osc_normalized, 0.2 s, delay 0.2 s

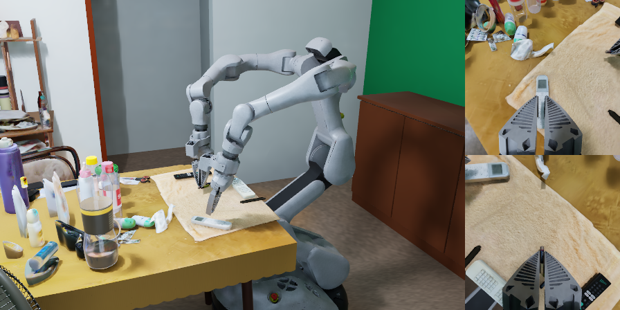R 534 -20 50, 3 5 -100, 69 -72 -1, 8. L 581 269 68, 24 -21 -95, -67 -74 0, 16. Camera 1009 1688 827, -32 -88 -34, -94 34 0

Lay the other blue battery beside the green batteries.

[-0.026, -0.129, -0.047, -0.010, 0.008, -0.175, 0.93, 0.000, 0.000, 0.000, 0.000, 0.000, 0.000, 0.74]
